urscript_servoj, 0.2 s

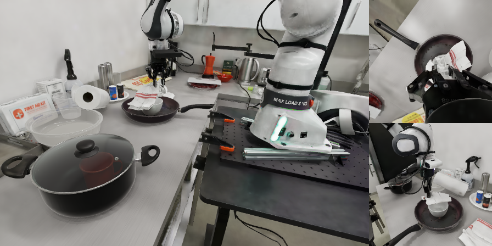R joints -23 28 -7 -119 3 147 14, 504 -289 178, -2 -1 -100, 70 71 -2, 36. Camera 165 563 432, 19 -87 -46, -97 -25 7
servoj([-0.4065, 0.4938, -0.1141, -2.0812, 0.0440, 2.5693, 0.2423])
rq_move(151)

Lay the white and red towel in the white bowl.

servoj([-0.4632, 0.5802, -0.0851, -2.0514, 0.0872, 2.6391, 0.1653])
rq_move(253)
